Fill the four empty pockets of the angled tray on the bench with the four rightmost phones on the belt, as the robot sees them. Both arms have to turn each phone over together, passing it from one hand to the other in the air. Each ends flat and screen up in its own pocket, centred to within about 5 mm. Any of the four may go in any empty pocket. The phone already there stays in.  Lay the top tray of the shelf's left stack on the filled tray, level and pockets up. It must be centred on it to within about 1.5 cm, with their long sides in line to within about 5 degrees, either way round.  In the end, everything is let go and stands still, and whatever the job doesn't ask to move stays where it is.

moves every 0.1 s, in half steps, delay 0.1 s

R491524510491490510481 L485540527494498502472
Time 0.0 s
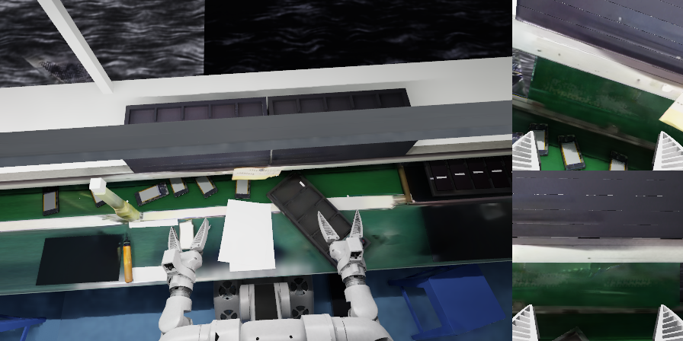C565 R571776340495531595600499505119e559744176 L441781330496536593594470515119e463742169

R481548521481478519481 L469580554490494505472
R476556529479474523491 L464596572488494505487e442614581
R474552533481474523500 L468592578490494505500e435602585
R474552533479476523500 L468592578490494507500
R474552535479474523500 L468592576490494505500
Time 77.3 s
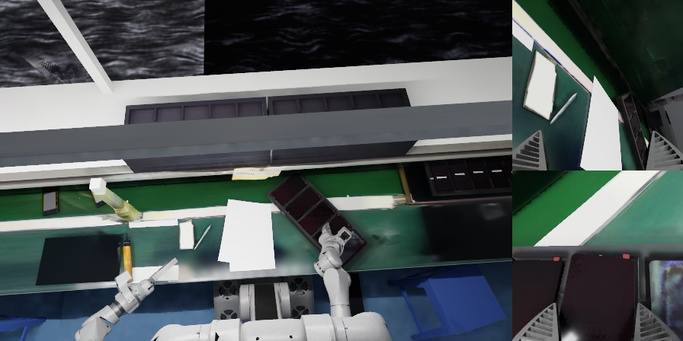C565 R589872346527579554572521434076e558778219 L413848308563534570547412501104e392744221

hold
R500500500500500500514
R500500500500500500508
R500500500500500500505
hold
hold
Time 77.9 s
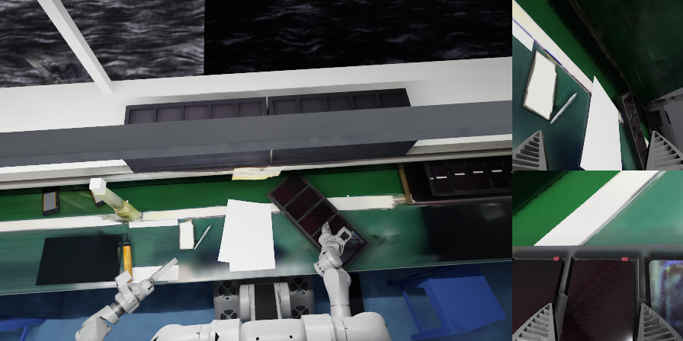C565 R589872346527580554572521434083e558778219 L413848308563534570547412501104e392744221

hold
R500498500
R500496500
R500488500
R500484498500498500500
R498474496498490502500
R498468494498486502500
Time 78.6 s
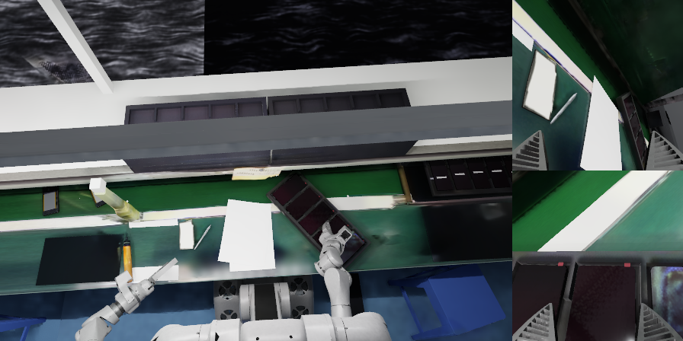C565 R589869347526579555573521435083e559778219 L413848308563534570547412501104e392744221

R498454496500474500500e533496482
R496446496500464500500e551496481
R494468494498476500500
R494492494498490498500
R494502494
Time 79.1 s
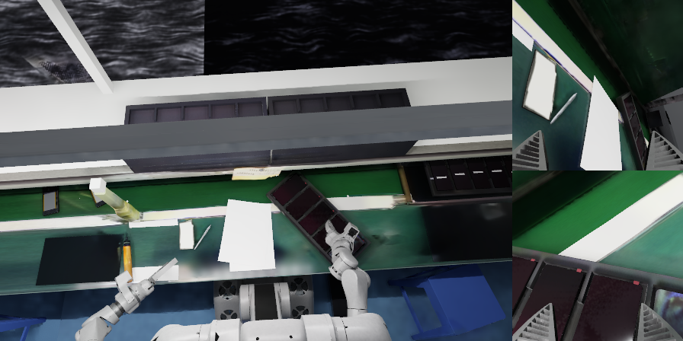C565 R589859347515579559584521450083e567778216 L413848308563534570547412501104e392744221

R494502496
R494502496
R494502498
R496502498
hold
hold
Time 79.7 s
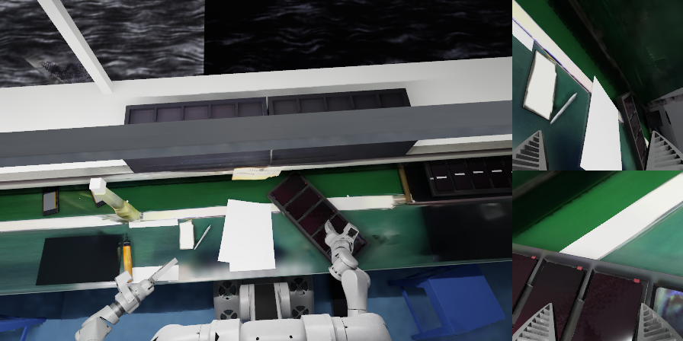C565 R589859347515579559584521451083e568777215 L413848308563534570547412501104e392744221

R460456504502478494468
R421410508507456488468
R407390509511446487485
R407392507509444486500
R407392507509444484500
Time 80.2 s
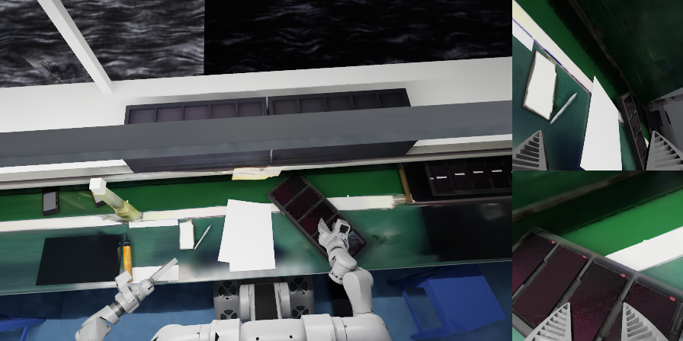C565 R574843348502576565596516478049e577776213 L413848308563534570547412501104e392744221

R407388511511444485500
R407386513511444487500
R411384515511446487500
R413378517511448487500
R415374519513450491500e580490641
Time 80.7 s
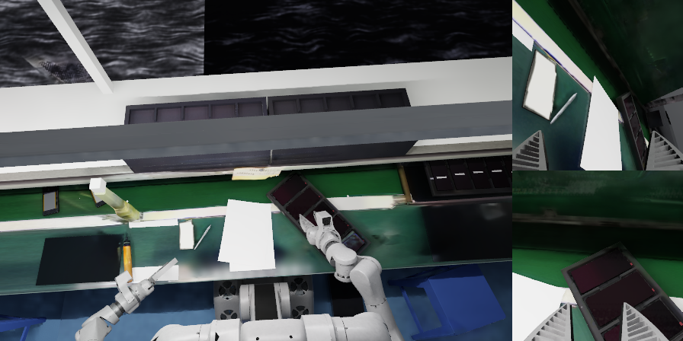C565 R548816349477572565596506527049e593775226 L413848308563534570547412501104e392744221

R423368524512454493500e606460656
R431368524510456495500
R427360524510456499500e593410671
R428358528510460499500e587384663
R426360526508462500500
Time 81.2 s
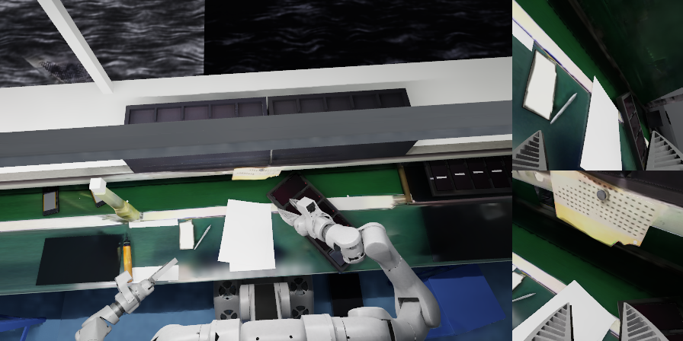C565 R524786348451570553576504565049e611764263 L413848308563534570547412501104e392744221

R430352532510462501500
R424348530512460503500e504380640
R420346528512460503500e483382633
R422342532512462505500
R414340525512460505500
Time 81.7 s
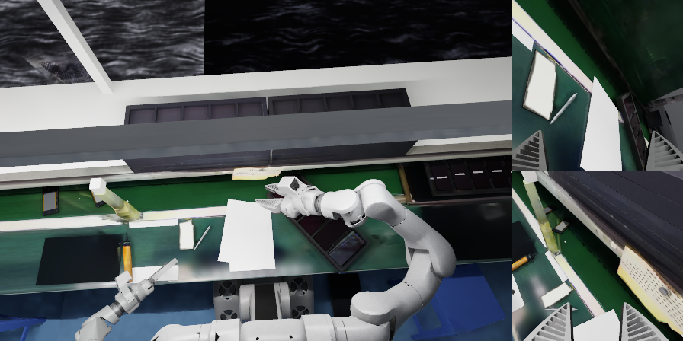C565 R503756350434568533547503588049e614738297 L413848308563534570547412501104e392744221

R412360529510462505500e455376590
R414370537508464504500e444392577
R411394553506466506500
R404416563506466504500
R402442577504466504500e425416548
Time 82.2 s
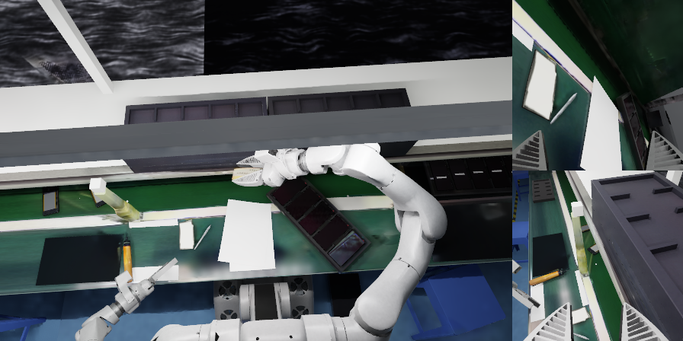C565 R483732358425565513519501598049e600715317 L413848308563534570547412501104e392744221

R401450593504468504500e412416543
R408446601506474504500
R407454593506474502500
R439468553504484502500
R469476516504492502500
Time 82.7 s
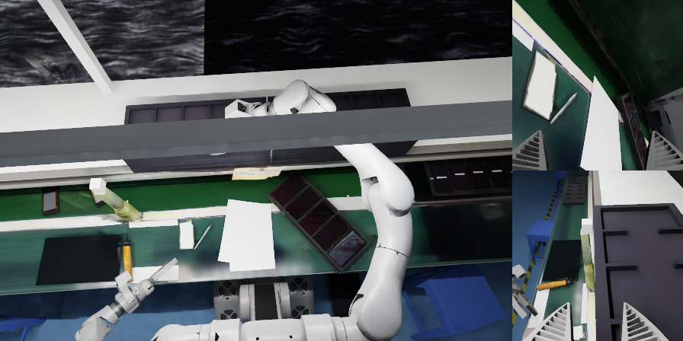C565 R463725379424565496495501600049e578700326 L413848308563534570547412501104e392744221

R492490502
R498496502
R498496502
R498496502
hold
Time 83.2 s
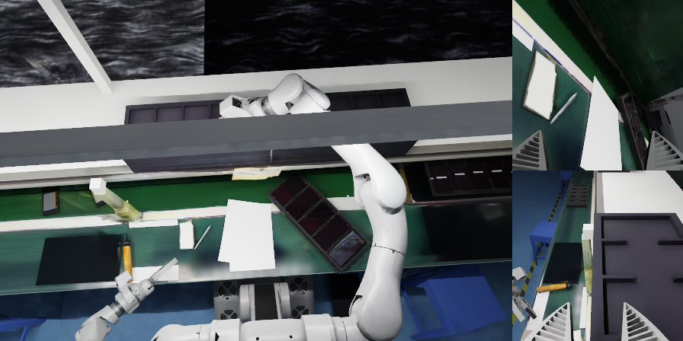C565 R460724380424564494493500600049e573698326 L413848308563534570547412501104e392744221

hold
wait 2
R482512499
R464522496
R458530494
R460532494
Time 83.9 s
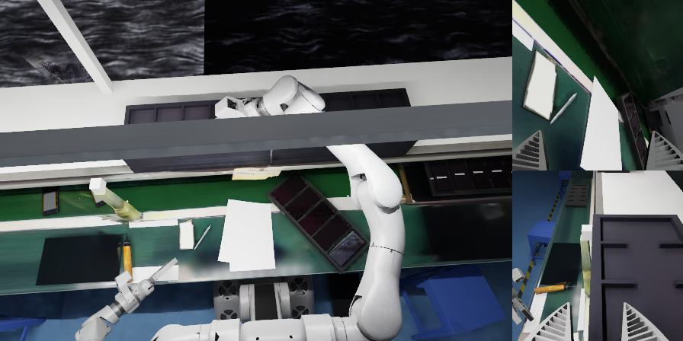C565 R456725380424564495493499600049e571699326 L413848308563534570547412501104e392744221

R468530496
R476530497
R486528497
R492526498
R494522498
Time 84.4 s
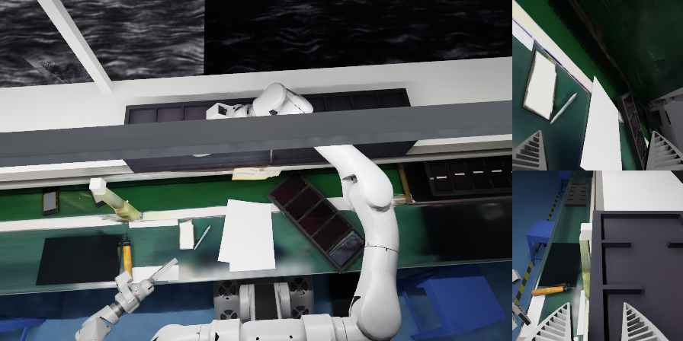C565 R450732379423564495493500600049e567703326 L413848308563534570547412501104e392744221

R496518500
R498514500500500500481
R498510498500500500481
R498506498500500500461
R500502500500500500473
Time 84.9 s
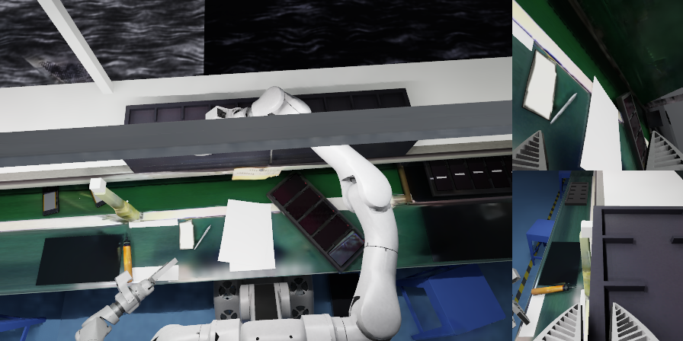C565 R449735379423564495493499600020e567704326 L413848308563534570547412501104e392744221

R500502500498500500489e506492500
R500502500500500500489e508490500
R500498500500500500489
hold
hold
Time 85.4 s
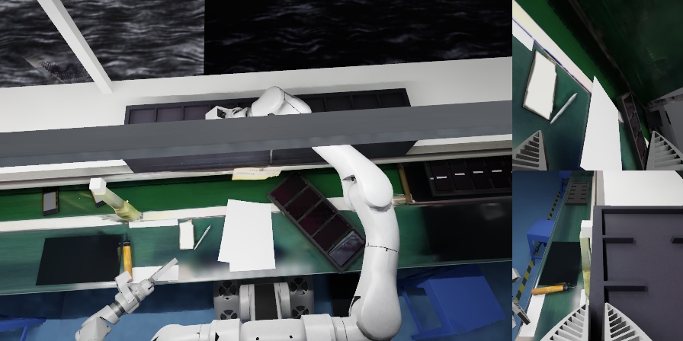C565 R449735379423564495493500600013e568703326 L413848308563534570547412501104e392744221

hold
hold
R500500500500500500516
R500502500500500500516
R500504500500500500514
R500504500
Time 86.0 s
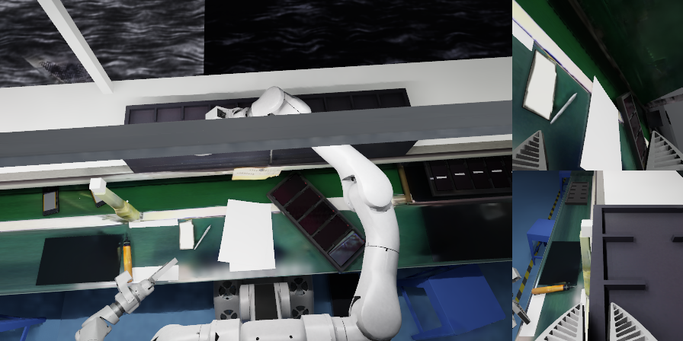C565 R449735379424564495493500600025e568703326 L413848308563534570547412501104e392744221

R500504498
R500504498
R500504500500500500474
R500502500500500500474
R500500500500500502484
